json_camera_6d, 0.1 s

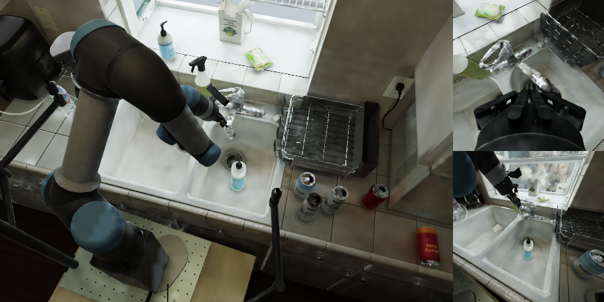R -18 -124 1281, 38 16 91, 64 67 -38, 1. Camera 1210, 0 -50 -86
{"arm": {"position": [-0.018, -0.124, 1.281], "rotation": [0.668, -0.727, -0.156, 0.637, 0.668, -0.385], "gripper": 0.001}}

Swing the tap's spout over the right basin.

{"arm": {"position": [0.004, -0.118, 1.276], "rotation": [0.668, -0.727, -0.159, 0.635, 0.668, -0.387], "gripper": 0.000}}
